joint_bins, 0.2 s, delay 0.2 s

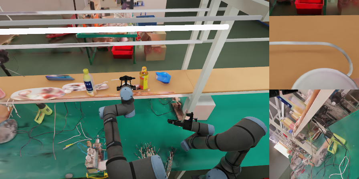R joints -63 -101 -142 63 135 50, 376 -56 346, 31 95 0, 61 -20 -77, 87. L joints -79 -82 -103 -30 81 6, 626 248 491, 82 0 -57, -1 -100 0, 79. Camera -226 238 1286, 71 -5 -70, -7 -100 0

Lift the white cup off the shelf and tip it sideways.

128 128 128 128 128 128 255 128 133 137 111 127 125 58
